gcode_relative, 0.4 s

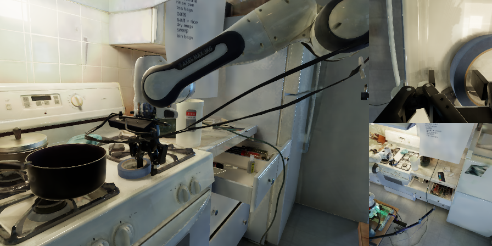R 720 131 19, 0 0 -100, 100 4 0, 54. Camera 248 643 317, 54 -82 -20, -83 -56 5

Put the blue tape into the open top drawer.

G91 G1 X-0.2 Y0.2 Z-0.1 A0.0 B0.0 C0.0 S9.3
